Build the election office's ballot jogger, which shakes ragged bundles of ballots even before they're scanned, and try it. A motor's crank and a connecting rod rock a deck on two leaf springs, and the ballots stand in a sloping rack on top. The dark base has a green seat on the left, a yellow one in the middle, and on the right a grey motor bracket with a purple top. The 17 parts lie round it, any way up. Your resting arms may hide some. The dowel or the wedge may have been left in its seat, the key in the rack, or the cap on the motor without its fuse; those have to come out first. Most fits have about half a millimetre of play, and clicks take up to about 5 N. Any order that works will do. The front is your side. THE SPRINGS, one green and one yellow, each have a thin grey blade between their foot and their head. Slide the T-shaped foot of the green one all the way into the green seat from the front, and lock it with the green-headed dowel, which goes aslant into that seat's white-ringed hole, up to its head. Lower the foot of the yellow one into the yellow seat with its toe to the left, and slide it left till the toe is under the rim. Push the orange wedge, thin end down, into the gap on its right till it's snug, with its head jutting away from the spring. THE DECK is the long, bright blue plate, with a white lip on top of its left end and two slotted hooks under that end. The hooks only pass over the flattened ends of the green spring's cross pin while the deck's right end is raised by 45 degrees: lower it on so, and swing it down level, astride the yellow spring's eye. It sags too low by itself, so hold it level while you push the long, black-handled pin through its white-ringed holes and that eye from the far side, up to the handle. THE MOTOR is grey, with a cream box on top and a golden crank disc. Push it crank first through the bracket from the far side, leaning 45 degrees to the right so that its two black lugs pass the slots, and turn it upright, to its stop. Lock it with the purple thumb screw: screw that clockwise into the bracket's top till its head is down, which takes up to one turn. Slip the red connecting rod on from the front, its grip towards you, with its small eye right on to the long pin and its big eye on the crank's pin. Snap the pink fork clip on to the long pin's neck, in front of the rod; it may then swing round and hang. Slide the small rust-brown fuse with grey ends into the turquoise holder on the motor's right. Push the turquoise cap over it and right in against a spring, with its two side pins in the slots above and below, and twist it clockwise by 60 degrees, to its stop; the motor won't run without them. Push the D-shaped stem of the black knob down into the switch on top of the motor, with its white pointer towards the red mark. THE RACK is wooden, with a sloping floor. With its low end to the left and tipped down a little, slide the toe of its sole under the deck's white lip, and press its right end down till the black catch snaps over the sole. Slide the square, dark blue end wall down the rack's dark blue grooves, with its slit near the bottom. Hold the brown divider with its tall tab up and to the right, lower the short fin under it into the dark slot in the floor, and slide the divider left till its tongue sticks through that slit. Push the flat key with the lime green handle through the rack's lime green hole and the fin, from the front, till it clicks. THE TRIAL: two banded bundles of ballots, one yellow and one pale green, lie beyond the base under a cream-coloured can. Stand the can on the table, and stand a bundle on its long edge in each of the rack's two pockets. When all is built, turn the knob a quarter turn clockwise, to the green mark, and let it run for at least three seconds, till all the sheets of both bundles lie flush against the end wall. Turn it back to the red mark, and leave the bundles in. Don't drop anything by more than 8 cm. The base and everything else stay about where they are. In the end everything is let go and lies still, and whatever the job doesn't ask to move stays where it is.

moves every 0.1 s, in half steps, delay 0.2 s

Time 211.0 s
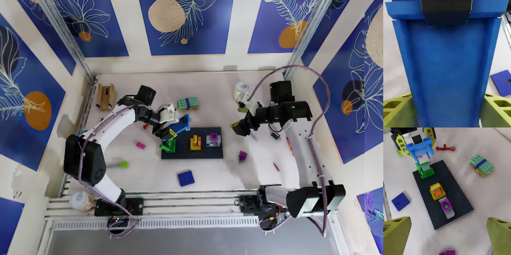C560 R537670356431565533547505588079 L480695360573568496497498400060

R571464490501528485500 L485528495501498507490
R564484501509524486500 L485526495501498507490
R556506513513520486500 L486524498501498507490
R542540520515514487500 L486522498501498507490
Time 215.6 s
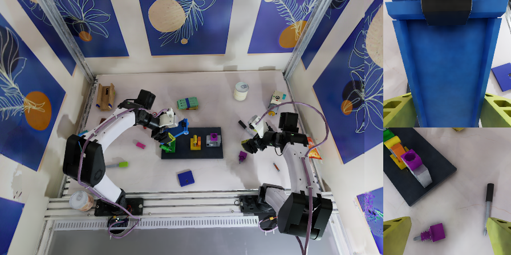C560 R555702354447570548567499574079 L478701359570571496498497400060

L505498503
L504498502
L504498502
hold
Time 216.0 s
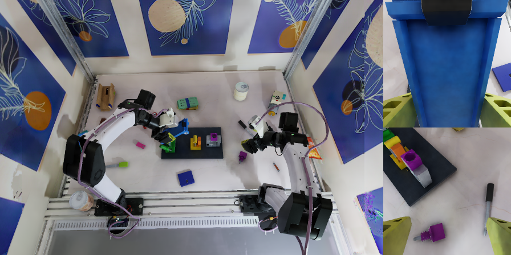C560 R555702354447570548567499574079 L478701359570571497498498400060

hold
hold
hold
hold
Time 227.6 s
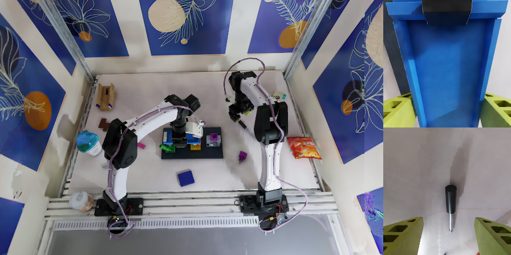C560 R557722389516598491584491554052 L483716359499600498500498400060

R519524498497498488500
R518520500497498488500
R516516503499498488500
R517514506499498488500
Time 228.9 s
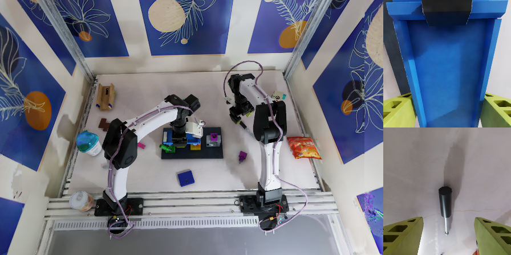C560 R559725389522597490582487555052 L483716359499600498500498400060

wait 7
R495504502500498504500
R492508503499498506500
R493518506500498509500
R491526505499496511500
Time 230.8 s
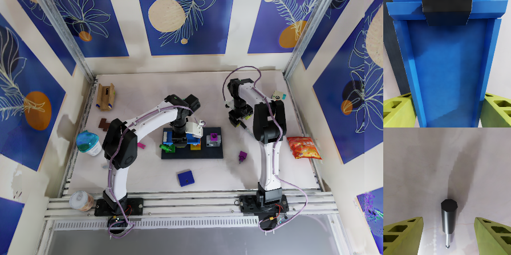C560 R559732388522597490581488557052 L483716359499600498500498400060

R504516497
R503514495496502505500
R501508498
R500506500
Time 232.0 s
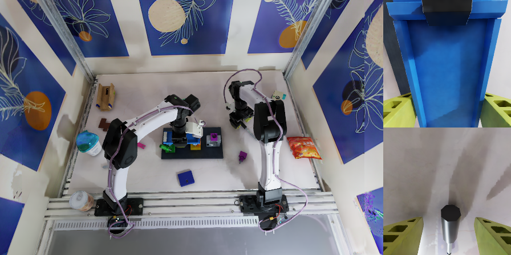C560 R560735387520597488582490556052 L483716359499600498500498400060

R499500502500500500460
R499498502502500501466
R501498503502500501483
R501498503502500501483
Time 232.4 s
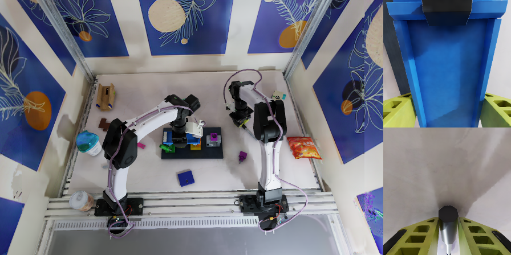C560 R560736387519597488582491557017 L483716359499600498500498400060

R501498503502500501483
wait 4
R500490496498500499490
R501480489495500497490
R498456486493502501490
R496434480492502503490
R483416485492506512490
R469408485491512520490
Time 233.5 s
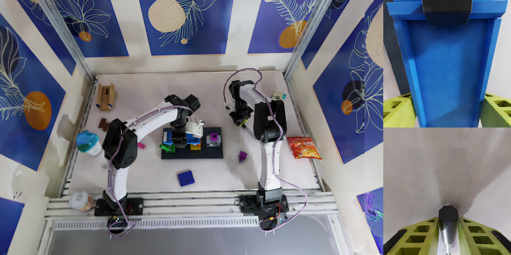C560 R559734388518598488582492557017 L483716359499600498500498400060

R463416489492514525490
R462434486492514527490
R463456480488516525490
R461462484488516525490
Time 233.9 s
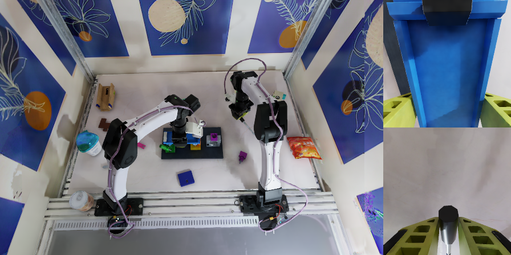C560 R555724391508599490584499555017 L483716359499600498500498400060

R451458496489520532490
R440456505489522541490
R431456509487524547490
R428454508485526550490
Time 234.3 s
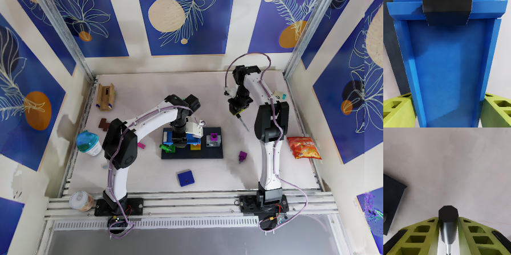C560 R549717394492599491586511550017 L483716359499600498500498400060

R422454510484526552490
R419456508483524554490
R409468505481522553490
R400478501477520553490
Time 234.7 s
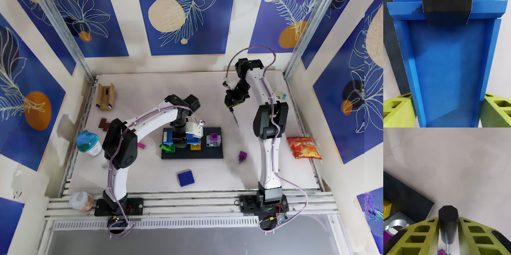C560 R539711400468595494585531542017 L483716359499600498500498400060

R419488493477516540490
R415496493475514539490
R402502491472514540490
R412500494477510534490
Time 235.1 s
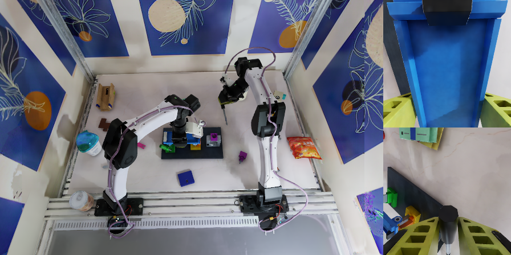C560 R530710402448585492579551532017 L483716359499600498500498400060

R401504495476510537490
R396504495472510540490
R415498497477508534490
R410504495472508535490
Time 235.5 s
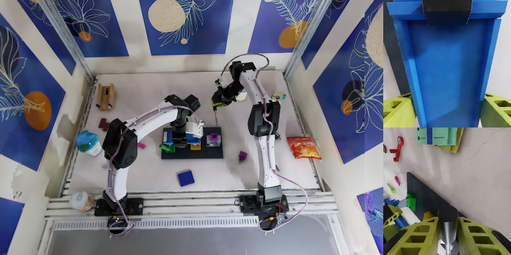C560 R520712401436575486572566522017 L483716359499600498500498400060

R404502497471508537490
R417496498476506533490
R418498496477504529490
R423498494478502527490
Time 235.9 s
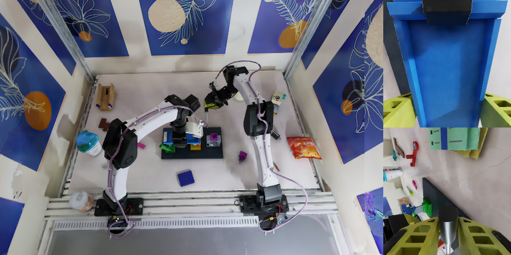C560 R509716401425564480563577511017 L483716359499600498500498400060

R429496495482502525490
R439498489485500522490
R448500484490500517490
R459498483491500514490
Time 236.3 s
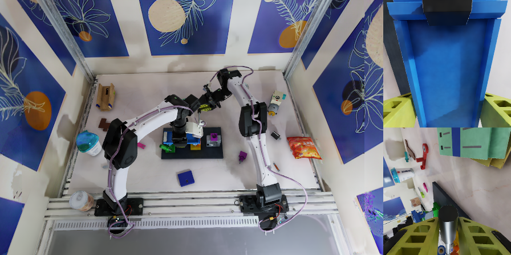C560 R501718401420555477555583504017 L483716359499600498500498400060

R471494477491500509490
R475472479498498508490
R478462476501498507490
R476450480503498508490
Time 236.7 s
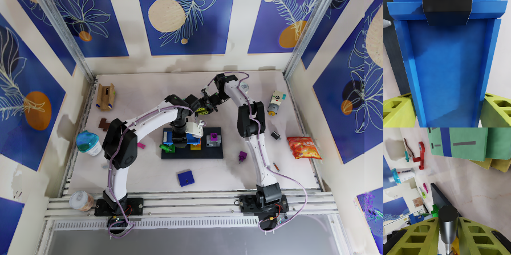C560 R498724400418552474554584499017 L484716359499600498500498400060

R477442478503498508490
R479438479503498508490
R480442477501498507490
R480444482501498507490
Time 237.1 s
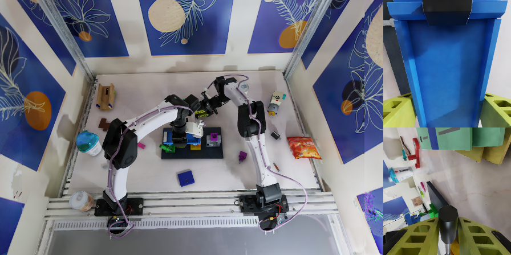C560 R498726397419552473554584498017 L484716359499600498500498400060

R478446485503498508490
R477446487503498508490
R477446487503498508490
R477446487503498508490
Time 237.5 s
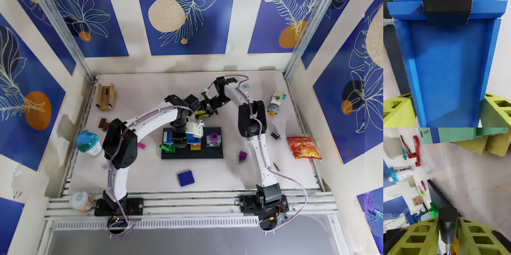C560 R499725397419552473554584498017 L484716359500600498500498400060

R481450489503500508490
R487464494501500507490
R496486498
R501504503
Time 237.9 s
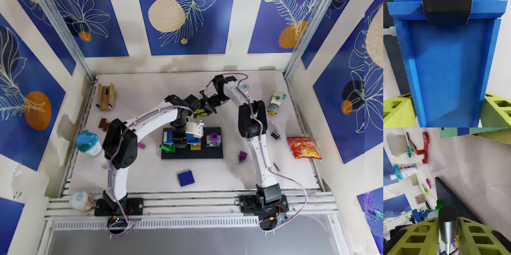C560 R496719395418550473552585500017 L484716359500600498500498400060

R503510504
R503510504
R503510504
R503510504
R503510504
R503510504
R501510503
R502510501
R502510501
R502510501
R502510501
R501510498
R504508497
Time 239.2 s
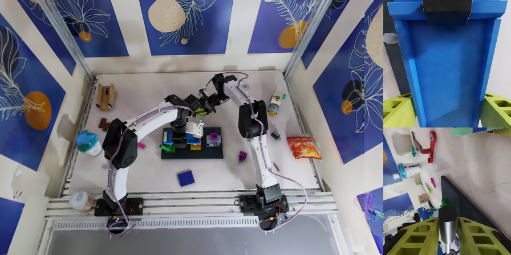C560 R495717395417549473551586500017 L484716359500600498500498400060

R503506493
R504506491
R504506491
R504502491
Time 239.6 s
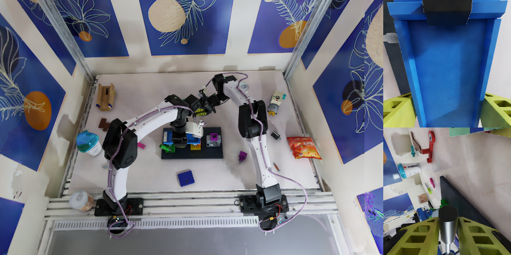C560 R495718395417549473551586499017 L484716359500600498500498400060

R503496495
R503496495
R503496493
R503496495
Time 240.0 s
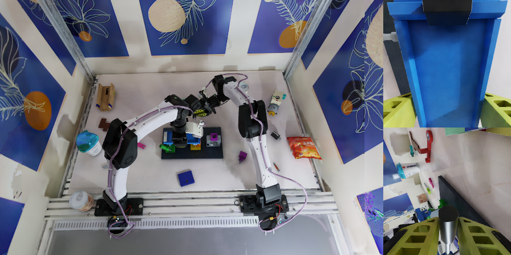C560 R495719394417549473551586499017 L484716359500600498500498400060

R502490496
R502484501
R501484503
R500484500
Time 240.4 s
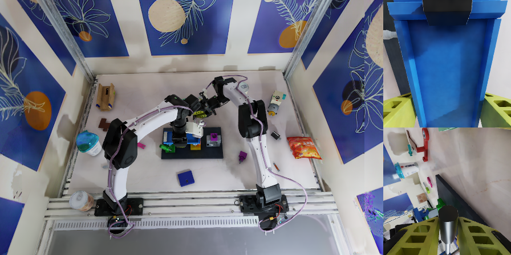C560 R496721393417549472551586497017 L484716359500600498500498400060

R500484500
R502486501
R501488503
R499494502
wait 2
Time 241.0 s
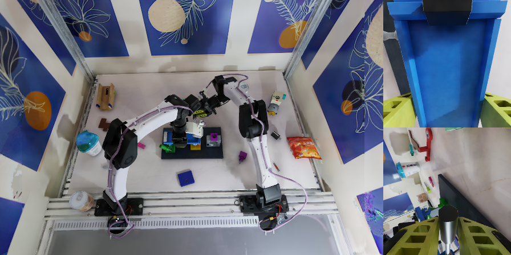C560 R496719393417549472551586499017 L484716359500600498500498400060

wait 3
R499500497
R498500495
R499500493
R500500491
R500502491
R500504491
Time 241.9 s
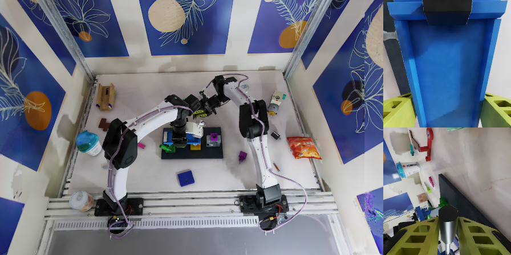C560 R496718393417549473551586499017 L484716359500600498500498400060

R500504491
R499504493
R499504493
R499504493
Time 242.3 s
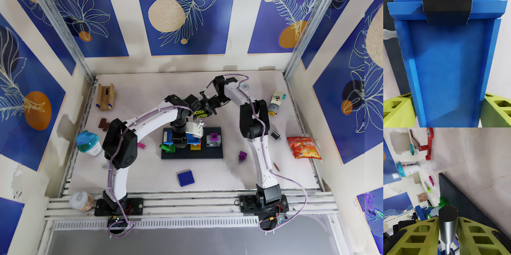C560 R496718392417549473551586500017 L484716359500600498500498400060

R500504491
R500504491
R499504488
R499502488
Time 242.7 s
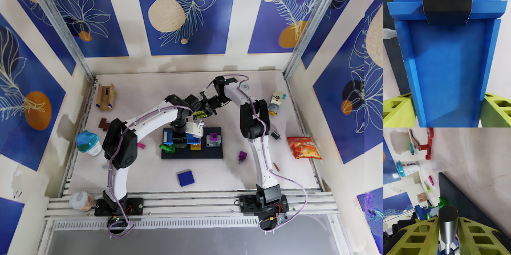C560 R496718392417549473551586500017 L484716359500600498500498400060

R499504488
R499502488
R499504488
R497504488495500497490
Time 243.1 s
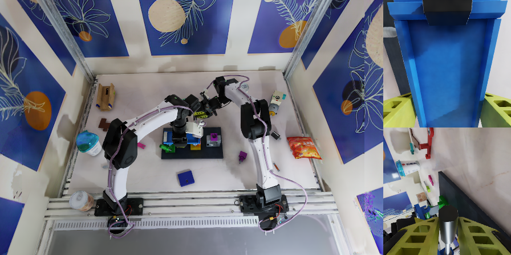C560 R497718391417549474550586501017 L484716359500600498500498400060

R497504488493500497490
R499504488493500497490
R499504488493500497490
R499504488493502497490
R499504488493500497490
R499504488493500497490
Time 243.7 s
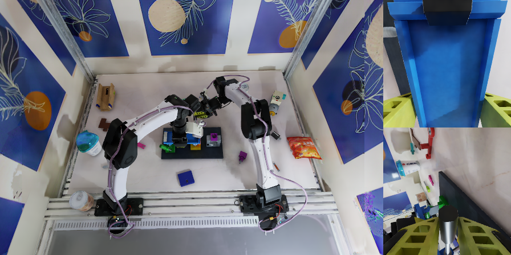C560 R497718391417549474550587502017 L484716359500600498500498400060

R497502492495500497490
R497502492495500497490
R499502493
R501502494
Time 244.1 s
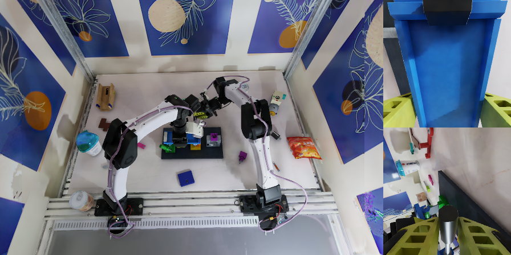C560 R496718390417549474550586501017 L484716359500600498500498400060

R500500496
R500500496
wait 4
R500498496
R499498493496500500490
R498498490
R496500485494500499490
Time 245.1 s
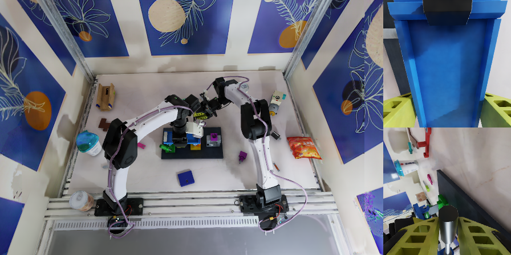C560 R496719390417549473551586499017 L484716359500600498500498400060

R495498482
R493500477493498501490
R493502472493498501490
R493502468491498500490
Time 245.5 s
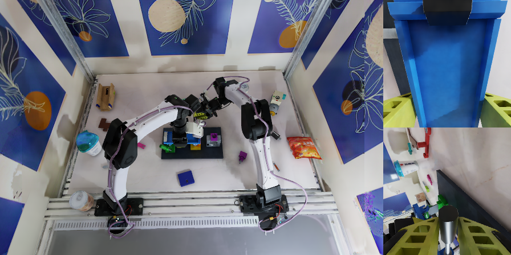C560 R497719390417550474552586500017 L484716359500600498499498400060

R491504463488498501490
R490506455487496500490
R490508451485496499490
R490510447483494499490
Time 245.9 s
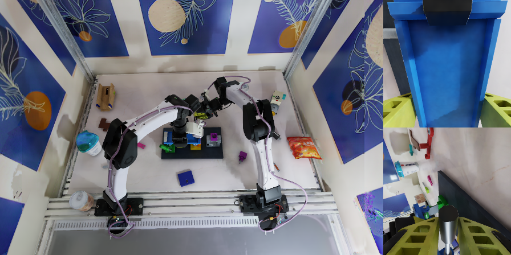C560 R497718390417550477551586502017 L484716359500600498499498400060

R488514446480494499490 L496500500
R488516441477494498490 L495502502
R488518437475492497490 L496502500
R487518434473492496490 L495502502
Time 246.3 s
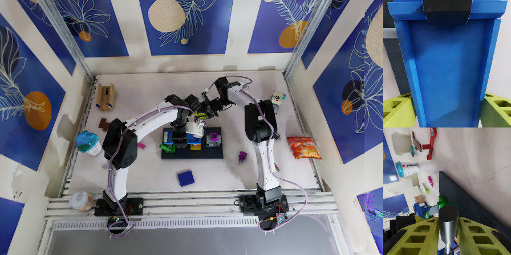C560 R498717389416550480551586505017 L484716359500600498499498400060

R486520431470492497490 L495502502
R486520431470492497490 L495502502
R485522433469490496490 L495502502
R485522433469490496490 L495502502
